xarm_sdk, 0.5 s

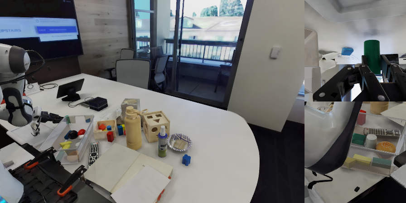R 498 480 57, 82 -26 -51, 30 96 -1, 28. Camera -10 -539 653, 78 45 -44, 49 -87 -1
arm.set_servo_cartesian([498.3, 479.7, 57.2, -179.4, 59.1, 163.2])
arm.set_gripper_position(271)

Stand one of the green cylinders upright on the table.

arm.set_servo_cartesian([498.2, 480.5, 42.3, -179.4, 57.1, 163.6])
arm.set_gripper_position(0)
